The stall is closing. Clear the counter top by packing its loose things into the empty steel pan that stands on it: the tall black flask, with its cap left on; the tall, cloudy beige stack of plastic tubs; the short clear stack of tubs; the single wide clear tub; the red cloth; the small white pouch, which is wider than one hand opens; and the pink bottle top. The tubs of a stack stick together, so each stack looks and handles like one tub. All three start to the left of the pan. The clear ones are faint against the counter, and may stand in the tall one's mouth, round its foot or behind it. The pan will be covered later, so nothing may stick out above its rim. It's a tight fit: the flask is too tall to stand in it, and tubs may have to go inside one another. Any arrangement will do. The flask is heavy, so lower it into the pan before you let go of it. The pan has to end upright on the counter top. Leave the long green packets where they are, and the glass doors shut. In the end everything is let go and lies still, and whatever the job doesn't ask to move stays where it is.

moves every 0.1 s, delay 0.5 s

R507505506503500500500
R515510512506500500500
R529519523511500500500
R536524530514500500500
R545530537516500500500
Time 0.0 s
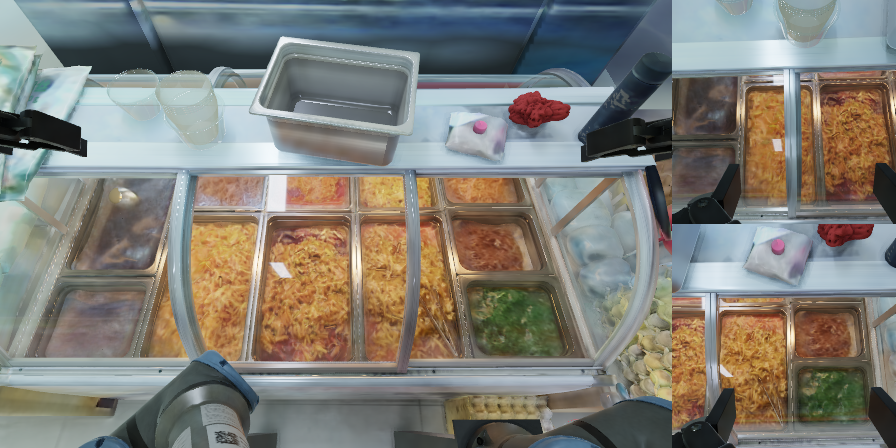C561 R592592326502589546600499499087 L410589326500589546600501498087

R547532538517499500500
R549534540518499500500
R549533539519500500500
R549533540518500500500
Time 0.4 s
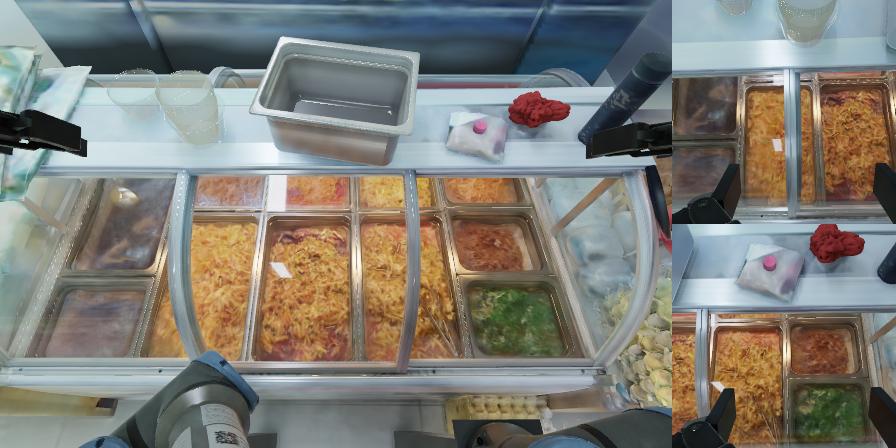C561 R598596332502584555600499499087 L410589326500589546600501498087

R549533539518500500500
R548534539518499500500
R548534539519500501500
R549533539518500501500
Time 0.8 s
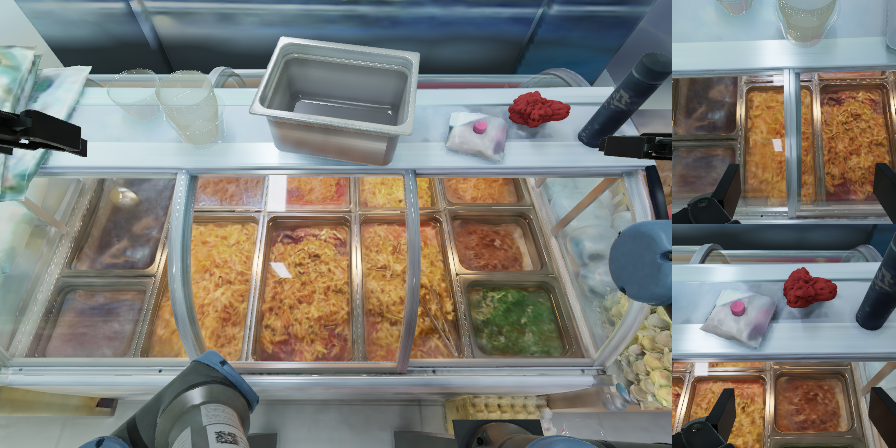C561 R616608346501569572600499499087 L410589326500589546600501498087

R549532540518500501500
R547531537517499500500
R544530535517499500500
R534523527513500500500
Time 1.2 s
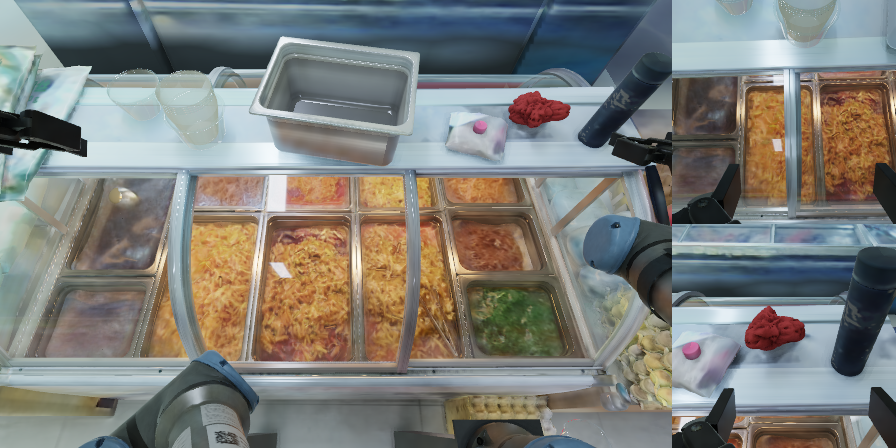C561 R634620361501550587600499499087 L410589326500589546600501498087

R525517521510500500500
R512508510505500500500
R506504504
hold
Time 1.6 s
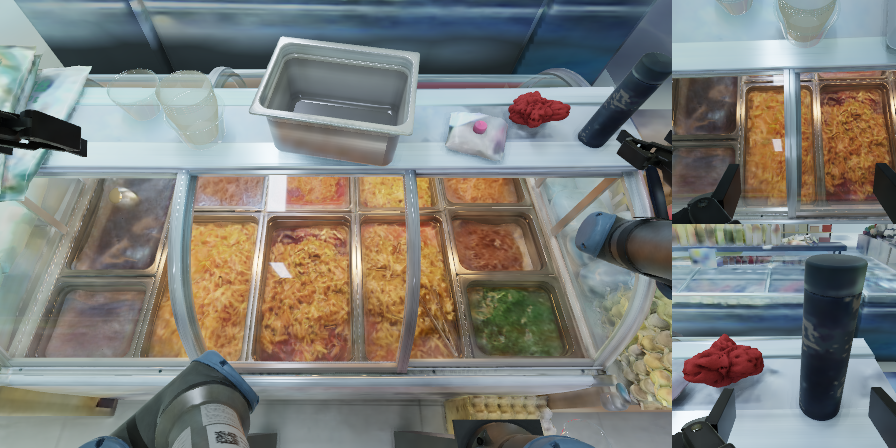C561 R652631375500528596600500500087 L410589326500589546600501498087

hold
hold
hold
R500502510
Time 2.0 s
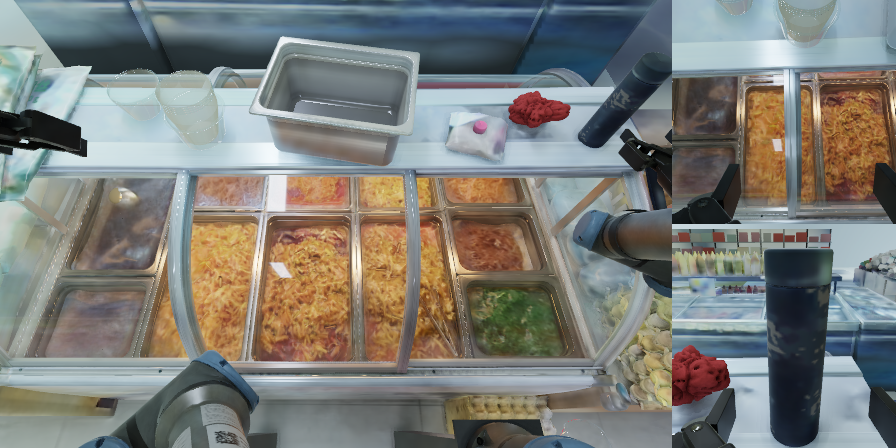C561 R660637381500517599600500500087 L410589326500589546600501498087

R500504520
R500506533
R500508539
R499507538
R499507532
R499505527
R500505526
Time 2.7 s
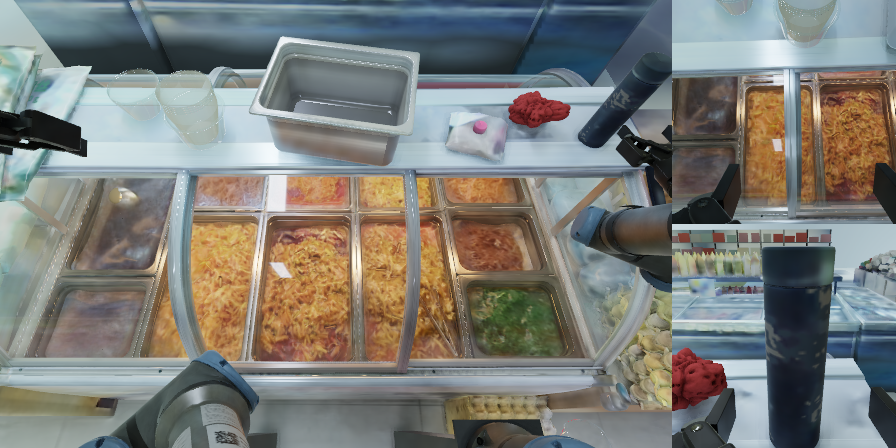C561 R660638386500517599600500500087 L410589326500589546600501498087

R500505524
R500505523
R499503514499500501460
R499501507499500501460
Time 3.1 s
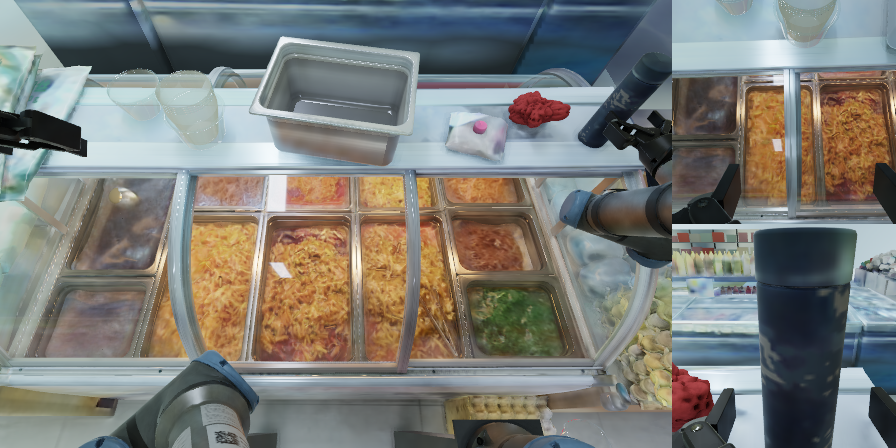C561 R660640397500517599600500500087 L410589326500589546600501498087

R500500500499500500460
R500499500500500500460
R500499500500500500460
R499499500500500500460
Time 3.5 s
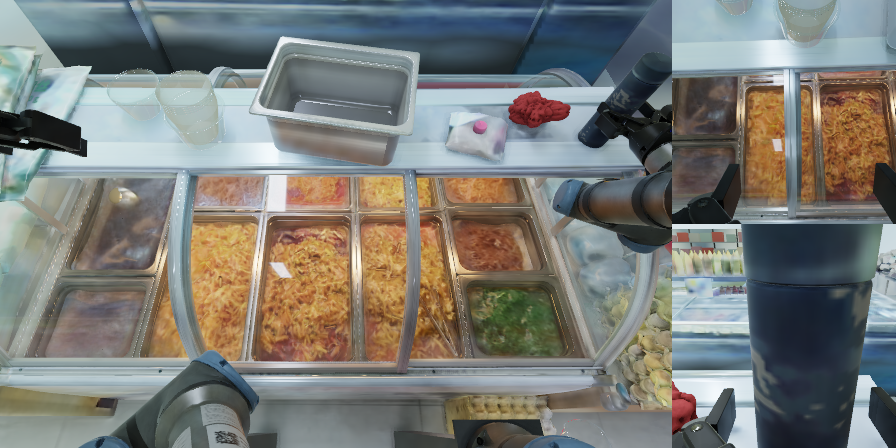C561 R660642407500517599600500500087 L410589326500589546600501498087

R499499500500500499460
hold
hold
hold
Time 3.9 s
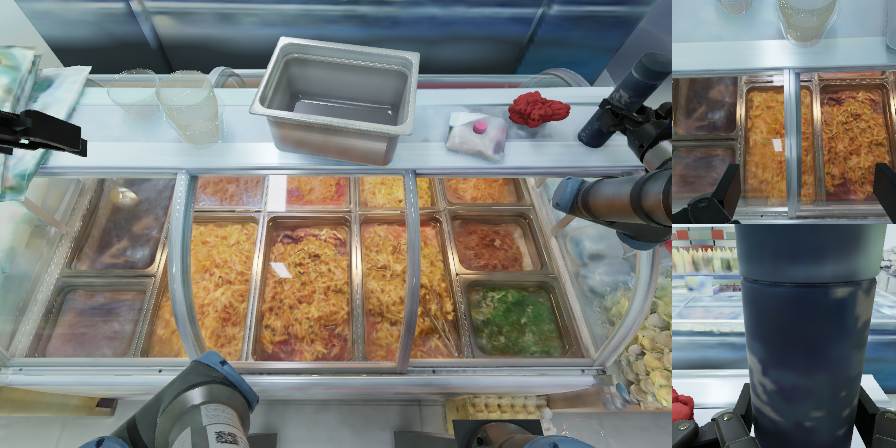C561 R660642408500518598600501500064 L410589326500589546600501498087

hold
hold
hold
hold
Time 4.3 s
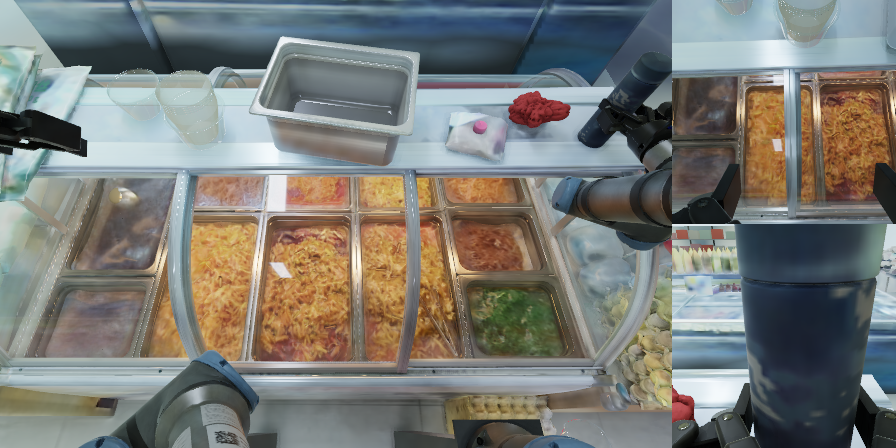C561 R660642408500518598600500500064 L410589326500589546600501498087

hold
R500487500
R500475500
R497456500
R493449500
R474447501497505508490
R457454502493510516490
R441458503490514521490
R439459503490514520490
R436461503490514520490
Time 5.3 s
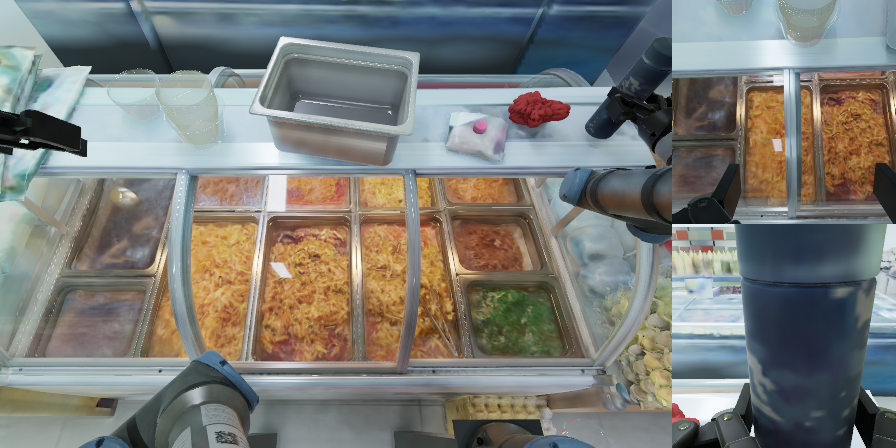C561 R659631408500518598600500500064 L410589326500589546600501498087

R436463503490513520490
R434468503490514520490
R431472504490514521490
R428482504491514520490
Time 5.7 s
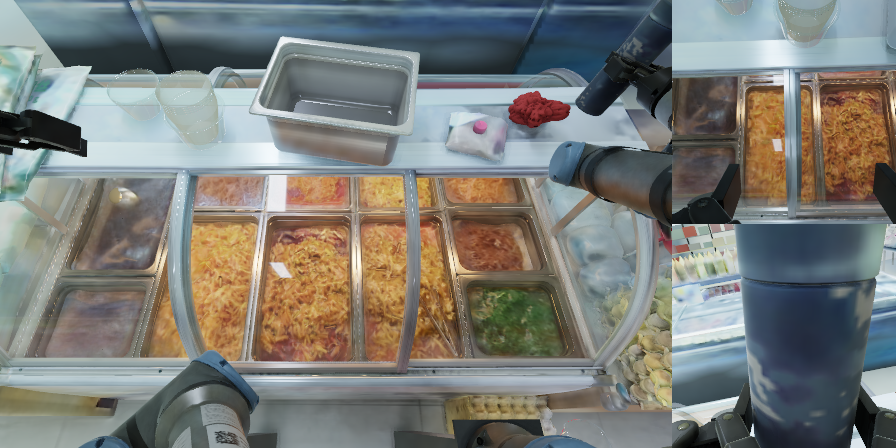C561 R644614409508528596597518486064 L410589326500589546600501498087

R426489504491513520490
R426500504491513518490
R426504504491512518490
R426511504491512518490
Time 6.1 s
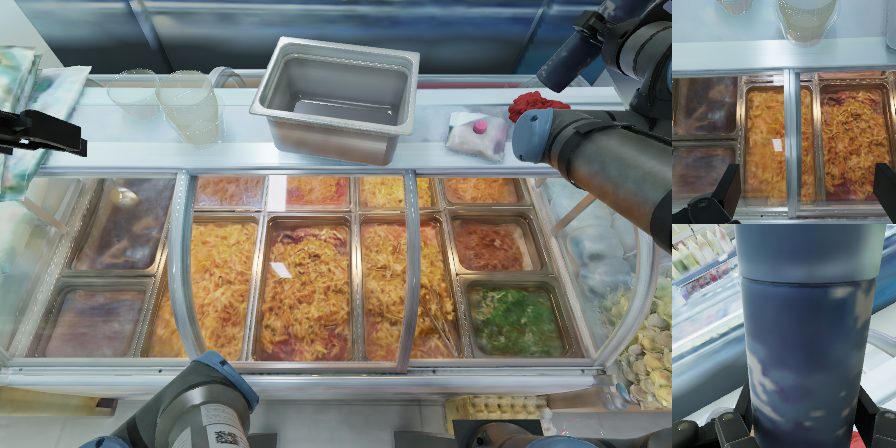C561 R619602410516544589586539466064 L410589326500589546600501498087

R426512504492512518490
R426514504491512518490
R426514504491512517490
R426514505491512518490
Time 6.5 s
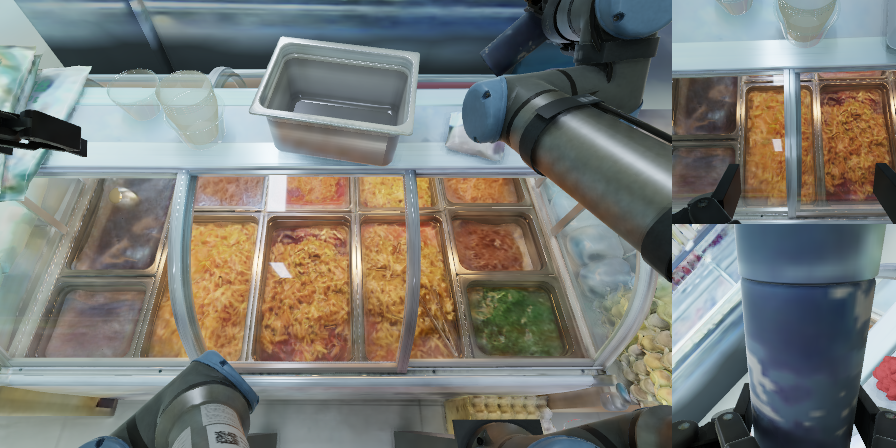C561 R592599411517558580567553447064 L410589326500589546600501498087

R425514505491512518490
R425514504491512518490
R424514504491512517490
R424515504491512517490
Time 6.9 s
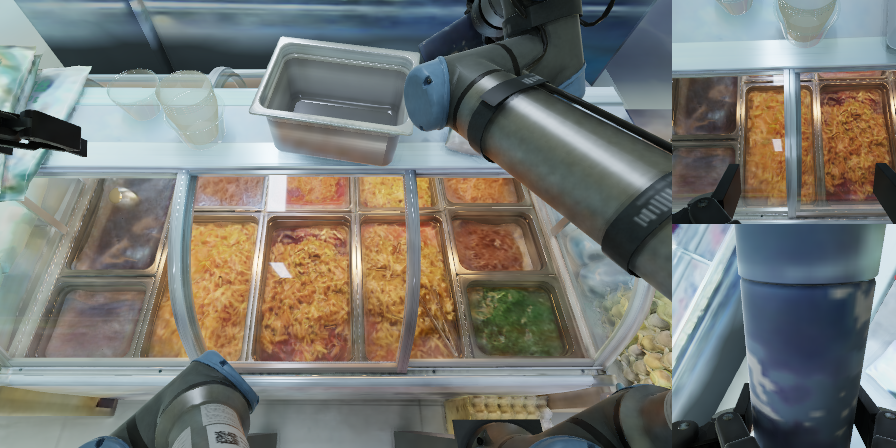C561 R565603412514570570544559432064 L410589326500589546600501498087

R425515504491512518490
R428514504491512517490
R431513504492511516490
R447510503494509512490
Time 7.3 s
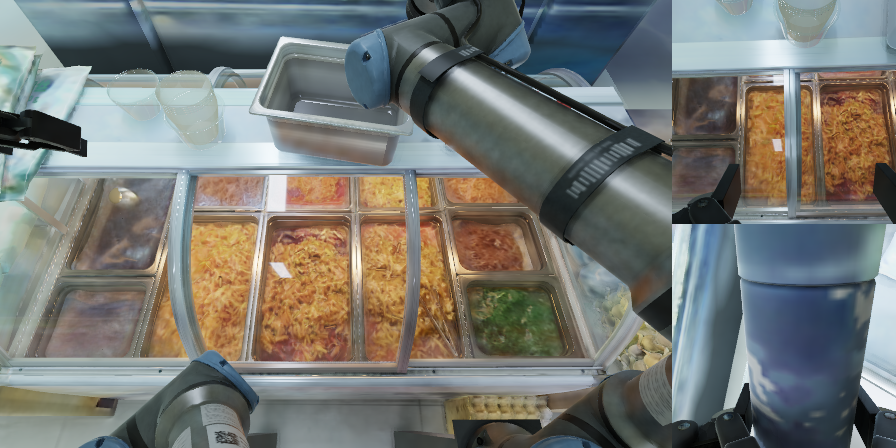C561 R537608414507580559519557420064 L410589326500589546600501498087

R460509502495506510490
R481505502497503505490
R491503501
hold
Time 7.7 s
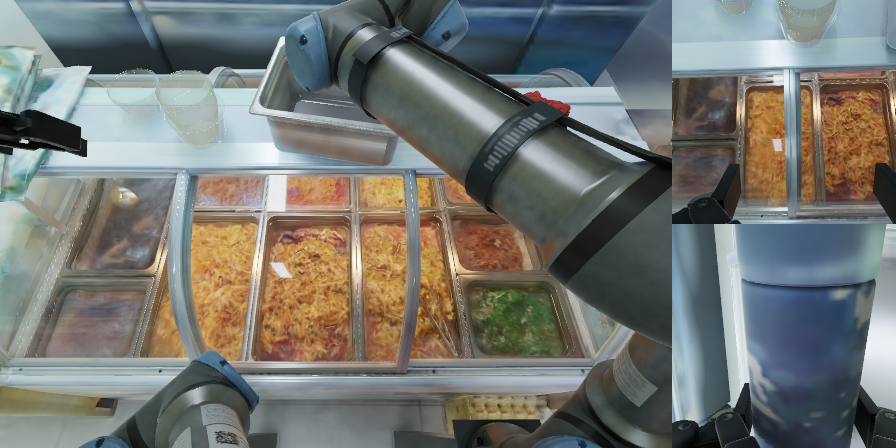C561 R510613415497587550495550413064 L410589326500589546600501498087

hold
hold
R500511504
R501521506
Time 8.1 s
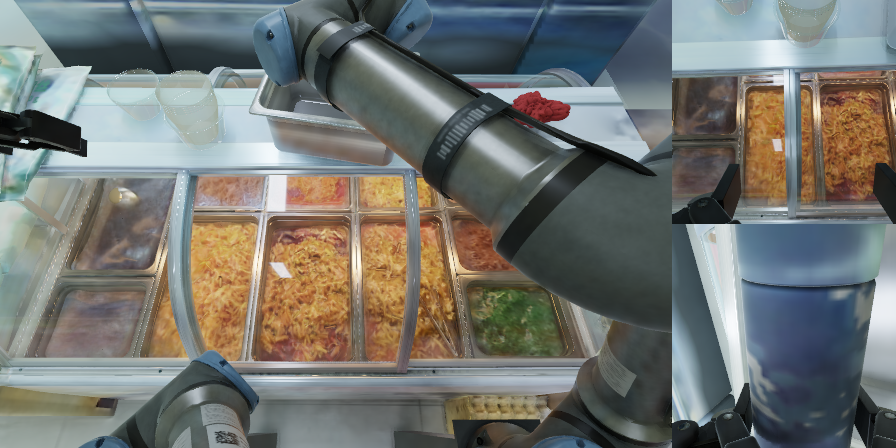C561 R497615416491589545483544412064 L410589326500589546600501498087

R502539511
R503549514
R503557516
R503557516
R503553515
R503549515
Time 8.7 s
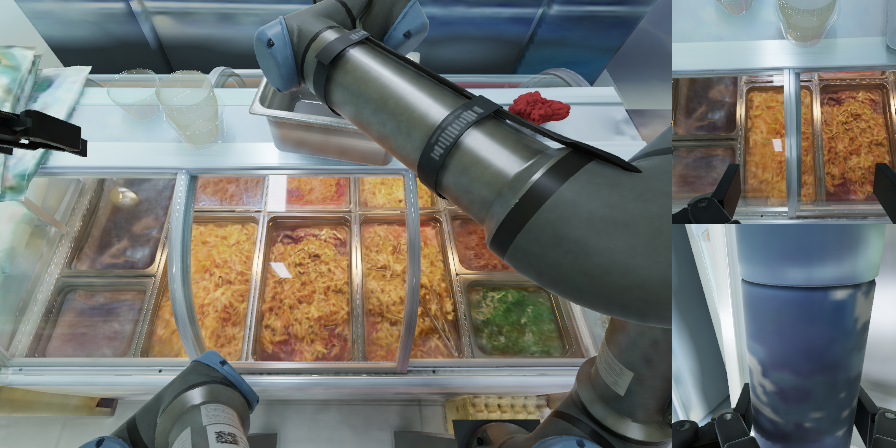C561 R497620417491588546483544412064 L410589326500589546600501498087

R503542513
R503538511
R502527507
R502521504
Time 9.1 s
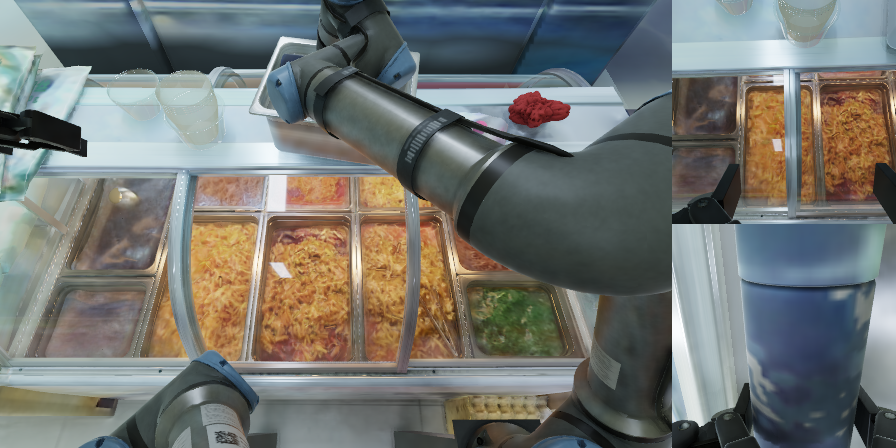C561 R498639423491589546483544412064 L410589326500589546600501498087

R501516501
R501516500
R501511500
R501506500
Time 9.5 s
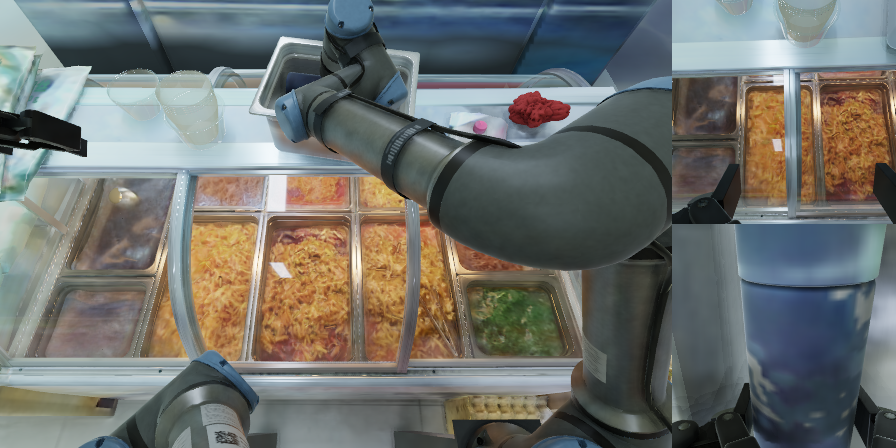C561 R499654427491589546483544412064 L410589326500589546600501498087

R501502500500500500514
R501502500500500500509
R501501500500500500509
R501501500500500500505
